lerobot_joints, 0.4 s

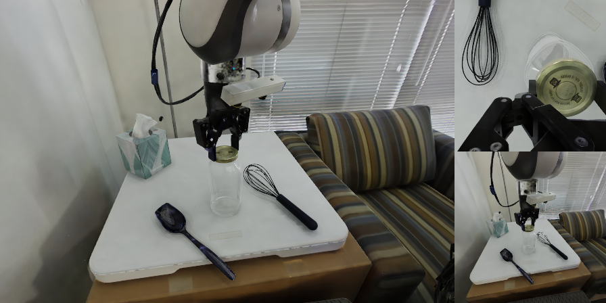R joints 40 43 -28 -94 25 131 1, 659 189 173, 0 0 -100, 1 100 0, 65. Camera 315 476 434, 66 -57 -50, -66 -75 -2
{"j1.pos": 39.9, "j2.pos": 42.5, "j3.pos": -28.1, "j4.pos": -94.5, "j5.pos": 25.4, "j6.pos": 131.4, "j7.pos": 1.0, "grip.pos": 74}

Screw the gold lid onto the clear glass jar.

{"j1.pos": 39.9, "j2.pos": 42.0, "j3.pos": -28.1, "j4.pos": -95.0, "j5.pos": 25.6, "j6.pos": 131.7, "j7.pos": 0.8, "grip.pos": 100}
